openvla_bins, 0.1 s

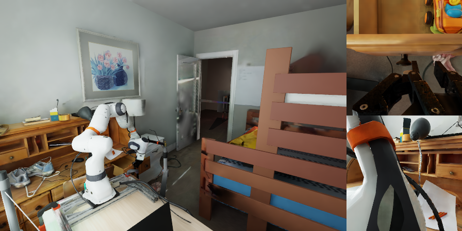R -368 516 1657, -32 86 40, 59 -14 79, 30. Camera 971, 0 -98 -21

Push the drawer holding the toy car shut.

119 126 135 129 128 129 86
